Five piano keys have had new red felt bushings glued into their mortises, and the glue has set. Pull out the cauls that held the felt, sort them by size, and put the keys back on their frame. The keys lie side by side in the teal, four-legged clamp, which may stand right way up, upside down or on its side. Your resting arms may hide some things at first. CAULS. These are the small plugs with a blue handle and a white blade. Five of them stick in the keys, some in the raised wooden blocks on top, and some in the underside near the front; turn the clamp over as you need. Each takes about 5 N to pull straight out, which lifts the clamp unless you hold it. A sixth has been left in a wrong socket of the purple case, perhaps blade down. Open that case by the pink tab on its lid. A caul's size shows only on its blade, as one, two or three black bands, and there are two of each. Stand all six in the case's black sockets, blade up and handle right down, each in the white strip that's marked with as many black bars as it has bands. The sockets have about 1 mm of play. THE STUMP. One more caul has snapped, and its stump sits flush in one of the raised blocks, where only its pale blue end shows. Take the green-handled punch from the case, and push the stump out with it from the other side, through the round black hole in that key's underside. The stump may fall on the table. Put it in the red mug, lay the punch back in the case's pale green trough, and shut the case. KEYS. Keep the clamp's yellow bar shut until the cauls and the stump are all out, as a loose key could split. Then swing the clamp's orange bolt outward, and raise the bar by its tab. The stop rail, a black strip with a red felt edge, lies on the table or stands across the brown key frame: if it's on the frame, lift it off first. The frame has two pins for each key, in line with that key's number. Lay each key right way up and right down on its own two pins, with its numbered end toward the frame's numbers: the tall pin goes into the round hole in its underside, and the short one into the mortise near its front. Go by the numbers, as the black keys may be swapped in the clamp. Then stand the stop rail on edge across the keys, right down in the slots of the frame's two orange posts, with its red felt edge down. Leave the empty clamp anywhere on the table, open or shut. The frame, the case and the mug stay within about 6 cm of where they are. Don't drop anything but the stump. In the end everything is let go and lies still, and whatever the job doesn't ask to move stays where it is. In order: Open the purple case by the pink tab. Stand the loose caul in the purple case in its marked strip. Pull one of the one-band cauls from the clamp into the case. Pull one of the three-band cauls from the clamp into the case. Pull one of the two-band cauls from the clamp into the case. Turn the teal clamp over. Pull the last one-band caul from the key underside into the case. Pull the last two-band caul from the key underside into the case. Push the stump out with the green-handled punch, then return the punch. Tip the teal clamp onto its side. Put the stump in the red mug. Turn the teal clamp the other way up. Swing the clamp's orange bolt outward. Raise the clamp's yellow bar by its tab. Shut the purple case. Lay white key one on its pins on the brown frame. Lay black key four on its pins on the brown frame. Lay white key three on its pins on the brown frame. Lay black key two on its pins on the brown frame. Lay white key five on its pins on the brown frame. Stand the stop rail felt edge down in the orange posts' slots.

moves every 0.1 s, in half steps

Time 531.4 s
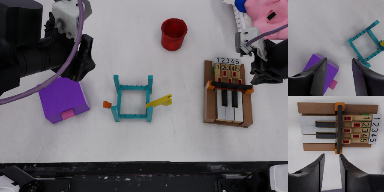C567 R570633326453588507512499599025 L464613328544564564582500443044

hold
hold
R499504502
R499504502
R501504503
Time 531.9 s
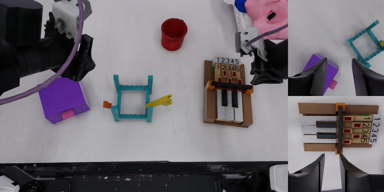C567 R570633325453588506512499599025 L464613328544564564582500443044

R502504501
R502504501
hold
hold
hold
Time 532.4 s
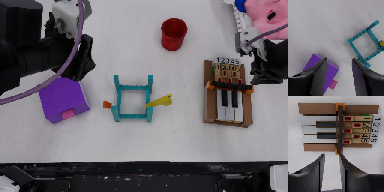C567 R570633325453588506512499599025 L464613328544564564582500443044

hold
hold
hold
hold
hold
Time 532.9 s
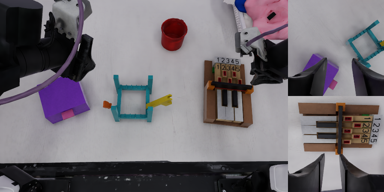C567 R570633325453588506512500599025 L464613328544564564582500443044

done
